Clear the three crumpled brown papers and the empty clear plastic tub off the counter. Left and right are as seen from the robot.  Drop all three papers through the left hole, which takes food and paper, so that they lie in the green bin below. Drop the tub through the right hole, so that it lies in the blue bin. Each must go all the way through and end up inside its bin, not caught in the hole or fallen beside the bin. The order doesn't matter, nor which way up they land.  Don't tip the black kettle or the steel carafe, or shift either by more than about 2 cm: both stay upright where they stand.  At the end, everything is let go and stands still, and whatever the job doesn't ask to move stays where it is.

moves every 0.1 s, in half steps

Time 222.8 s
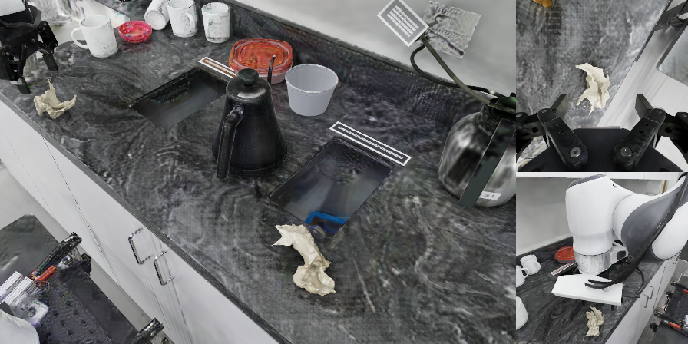C545 R387614425503600499475499403088e403488325

R481504525505502507500
R481502525505500507500
R481502525505500507500
R484502518503500506500
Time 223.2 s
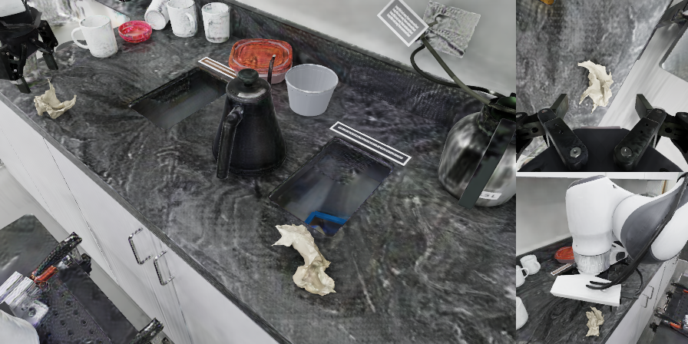C545 R387614426502600500474501403088e403488325

R486502514
R492500511
R495498509
R499498504
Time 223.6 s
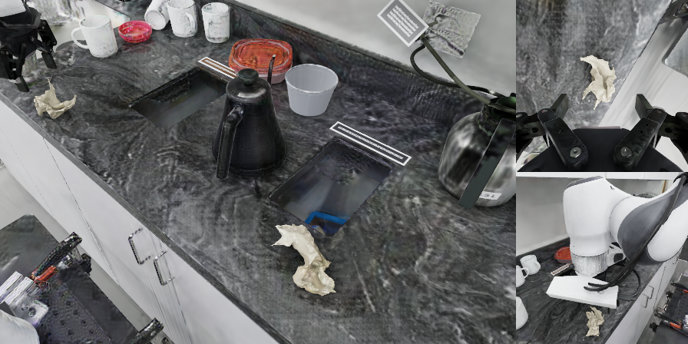C545 R385615428500600501474501403088e404489326

hold
hold
hold
hold
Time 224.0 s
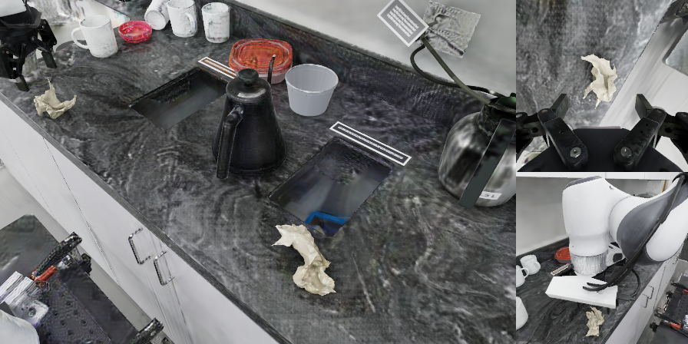C545 R385615428500600501474501403088e404489327

hold
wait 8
R502522498
R502544498498502500500
R502566498
